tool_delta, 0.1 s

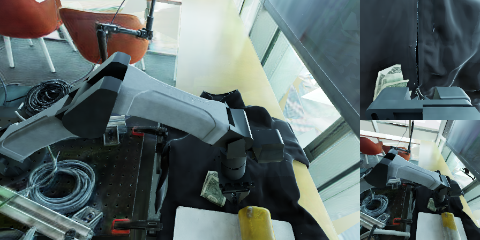R 209 504 185, 31 95 -1, 95 -31 -1, 12. Camera 538, 9 74 66, 99 -13 0

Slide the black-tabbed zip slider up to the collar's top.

R500501499499500500493
